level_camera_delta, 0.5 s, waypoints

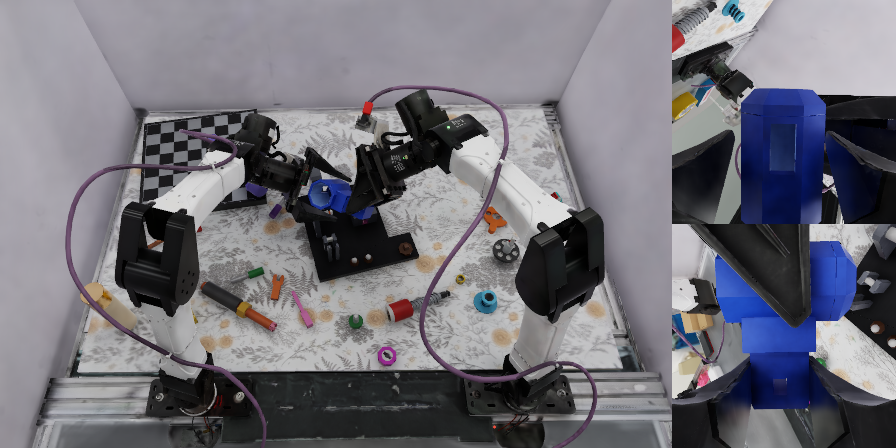R 23 728 479, -82 58 -4, 48 71 52, 40. L -14 745 507, 90 43 -5, 36 -67 65, 77. Camera 963, -2 86 51, 100 2 0

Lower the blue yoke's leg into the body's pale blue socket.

R500500500500500501486 L500499499501500500460
